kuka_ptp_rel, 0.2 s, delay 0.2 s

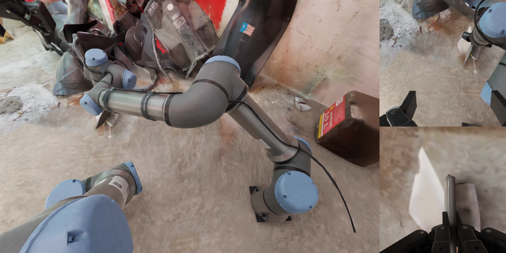R joints -26 -144 -52 -61 94 80, 479 391 62, 2 22 -98, -27 -94 -22, 7. L joints -67 -60 -90 -99 99 21, 324 388 513, 25 27 -93, 10 -96 -25, 87. Camera -110 6 749, 56 -5 -83, -4 -100 3

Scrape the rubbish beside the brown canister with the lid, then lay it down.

R: PTP_REL {A1 -0.07, A2 1.19, A3 -1.88, A4 -0.05, A5 -0.13, A6 -0.30}
R: GRIP(0.1)
L: GRIP(87.6)
